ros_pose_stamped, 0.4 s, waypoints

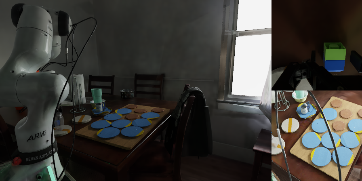R 217 488 17, -1 0 -100, 84 54 -1, 67. Camera -123 -622 437, 69 69 -21, 70 -71 -4
pose: {position: {x: 0.2166, y: 0.4880, z: 0.0169}, orientation: {x: -0.479, y: -0.878, z: 0.004, w: 0.004}}
gripper: {position: 0.0667}

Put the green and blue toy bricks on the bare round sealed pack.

pose: {position: {x: 0.2171, y: 0.4861, z: 0.0189}, orientation: {x: -0.479, y: -0.878, z: 0.003, w: 0.003}}
gripper: {position: 0.0624}
